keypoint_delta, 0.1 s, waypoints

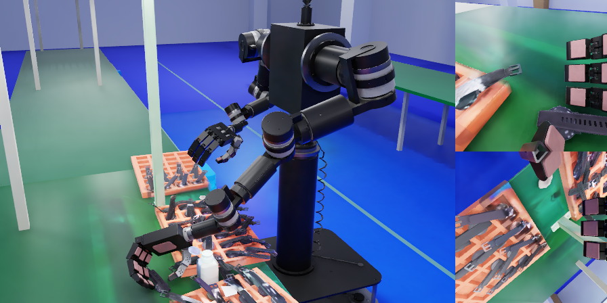R -76 782 2017, 13 64 -75, -96 -12 -26, 80, tips -30 89 162, -5 172 196, -9 197 172, -7 217 144. L -217 912 1266, -12 98 18, 85 1 52, 55, tips -23 -98 158, -24 -153 167, -30 -176 143, -30 -193 114. Camera 945, 0 34 94, 100 0 0

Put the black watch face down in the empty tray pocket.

R500500500496500499505500501t500500500i500500500m500500500r500500500 L500501500496500498504500502i500500500m500500500r500500500
